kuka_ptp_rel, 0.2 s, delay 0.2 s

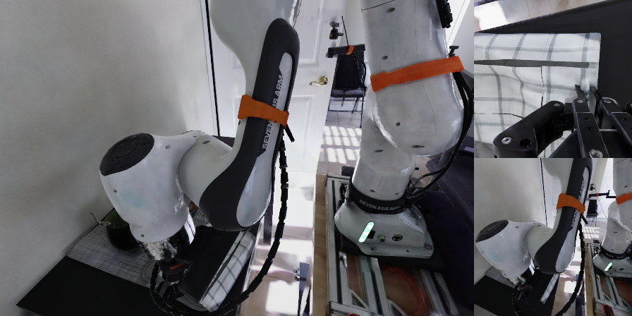R joints 4 19 33 -138 -24 146 69, 362 293 74, -5 -8 -100, 21 97 -9, 10. Camera 175 506 552, 28 -79 -54, -95 -30 -4

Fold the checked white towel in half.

PTP_REL {A1 0.28, A2 0.15, A3 -0.19, A4 0.05, A5 -0.08, A6 0.02, A7 0.34}
GRIP(0.0)
